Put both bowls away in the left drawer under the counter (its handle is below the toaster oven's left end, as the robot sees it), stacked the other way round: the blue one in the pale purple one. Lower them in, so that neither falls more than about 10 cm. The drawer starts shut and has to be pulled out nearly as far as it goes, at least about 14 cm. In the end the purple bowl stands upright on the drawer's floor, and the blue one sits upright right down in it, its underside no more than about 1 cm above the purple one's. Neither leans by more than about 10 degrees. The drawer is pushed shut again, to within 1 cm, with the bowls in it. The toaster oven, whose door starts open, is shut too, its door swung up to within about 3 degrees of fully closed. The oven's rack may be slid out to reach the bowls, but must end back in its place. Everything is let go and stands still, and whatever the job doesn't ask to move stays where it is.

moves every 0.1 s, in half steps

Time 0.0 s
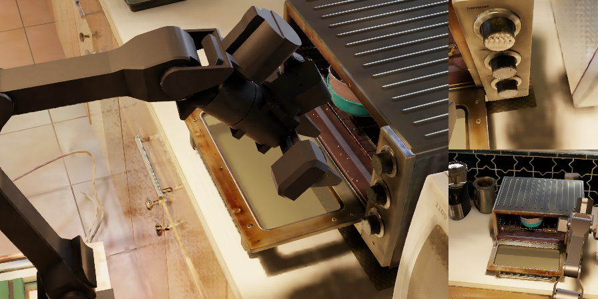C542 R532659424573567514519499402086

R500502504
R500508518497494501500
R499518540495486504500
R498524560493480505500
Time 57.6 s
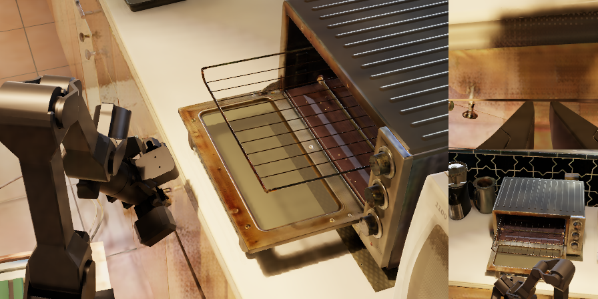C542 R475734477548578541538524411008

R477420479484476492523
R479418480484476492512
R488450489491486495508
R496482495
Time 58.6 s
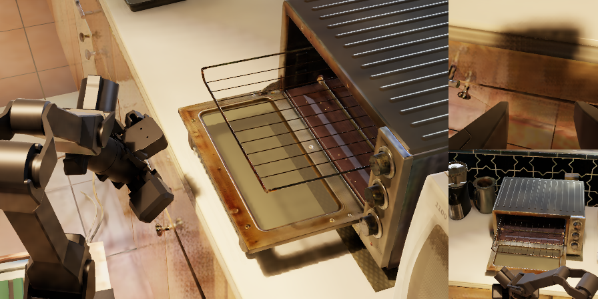C542 R473718472546579540556509418032

R528474476483474477500
R527476474481474476500
R525476475483474477500
R525476475483474476500
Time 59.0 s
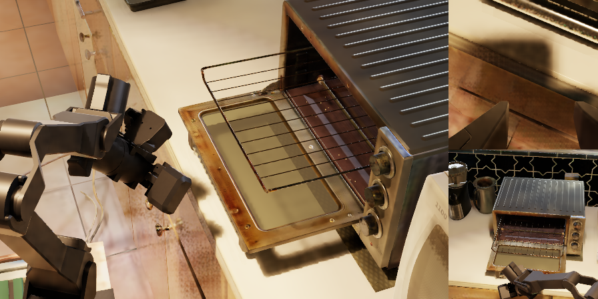C542 R477713468551576540569492428032

R526476475484474474500
R525476477484474474500
R525476477484476474500
R524476476484476474500
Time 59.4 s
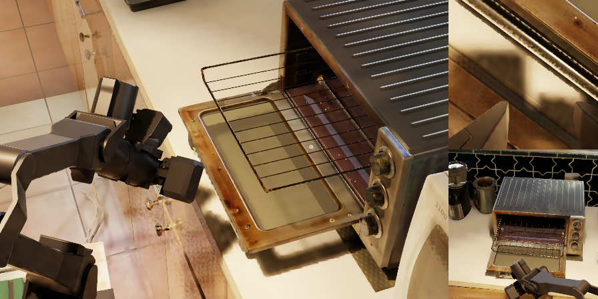C542 R483708463556571542577473443032

R524476476485478472500
R525476477486478470500
R525478479486480470500
R525478479486482470500
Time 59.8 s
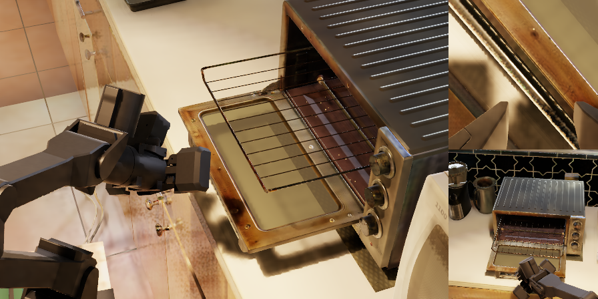C542 R488703458563563545577450460032

R522476480484484469500
R523476478484486467500
R522478480484486467500
R525478477481488467500
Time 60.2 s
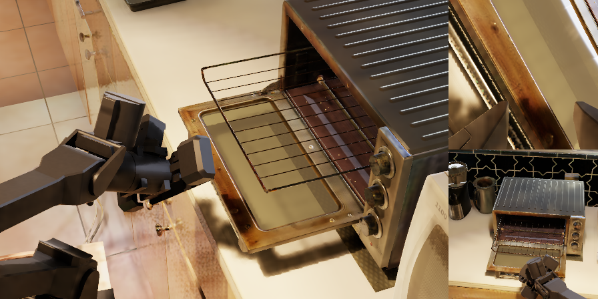C542 R493698454572553546567431474032

R525476479481490467500
R523478478481490467500
R523478478482486470500
R523474478481482472500
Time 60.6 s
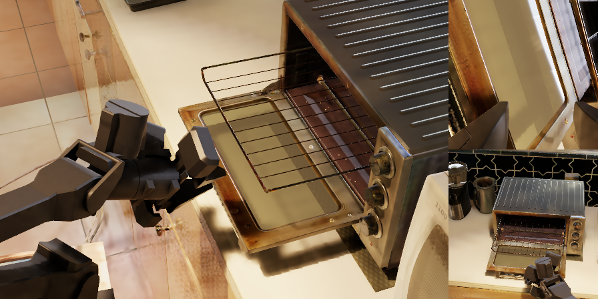C542 R498694450578544545554417487032

R523474478478480473500
R523476478481480472500
R525476479481478472500
R525476479478480473500
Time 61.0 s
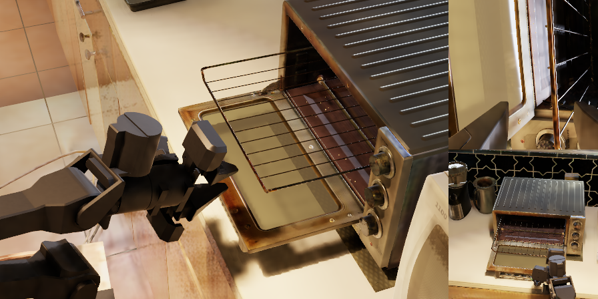C542 R503689445578535552536407508032

R513484489486488484500
R502496496497496494500
hold
hold
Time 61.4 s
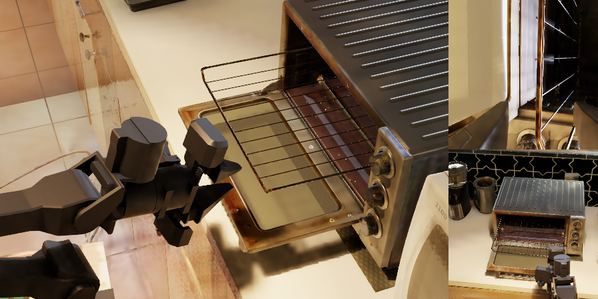C542 R504687444577533554531406513032

hold
hold
R510502507
R518506516
R521508520
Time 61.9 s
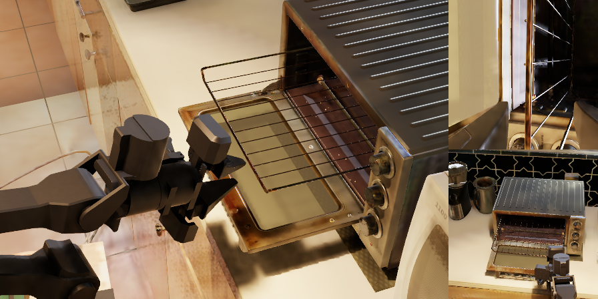C542 R506686446578531555529405512032

R516508513
R516508513
R521508516
R518506514
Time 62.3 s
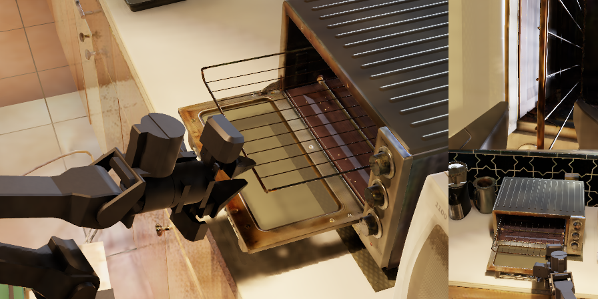C542 R510690449577533554531406513032

R516504513
R516508513
R511504508502500501467
R505500503502500501467
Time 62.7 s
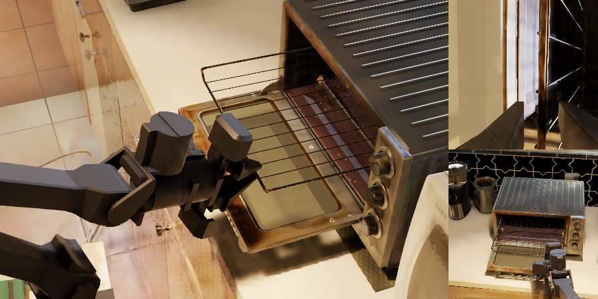C542 R512690451577533554531406512010

R500500500500498500483
hold
hold
hold
